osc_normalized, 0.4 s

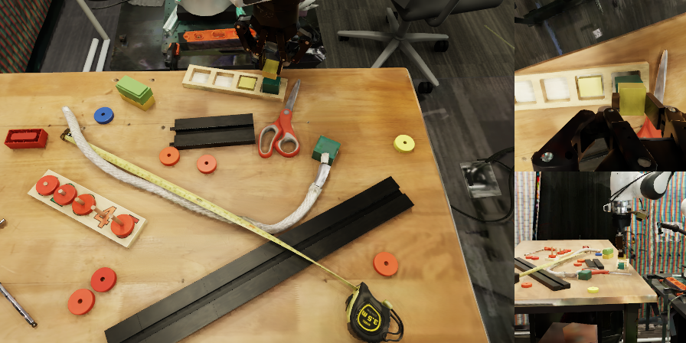R 420 163 76, -3 -2 -100, 32 95 -3, 27. Camera 892 125 541, -46 1 -89, 3 100 -1

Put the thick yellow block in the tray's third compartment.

[-0.061, -0.372, -0.099, 0.003, 0.005, 0.079, 1.00]
